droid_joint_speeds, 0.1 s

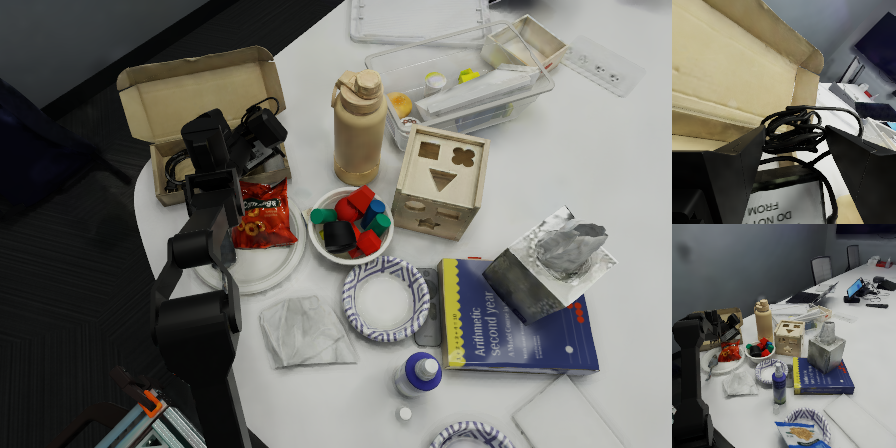R joints 52 140 92 29 20 -30, 445 474 101, 82 49 -31, 57 -59 57, 51. Camera 156 3 761, 32 29 -90, 66 -75 0

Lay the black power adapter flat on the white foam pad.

[0.00, 0.00, 0.00, 0.00, 0.00, 0.00, 0.89]
